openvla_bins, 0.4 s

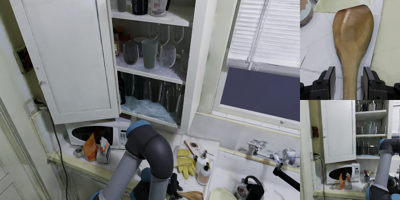R 178 550 1230, 68 55 49, -11 73 -67, 34. Camera 1192, 1 -81 -58

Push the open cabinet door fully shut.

125 118 121 128 128 128 102
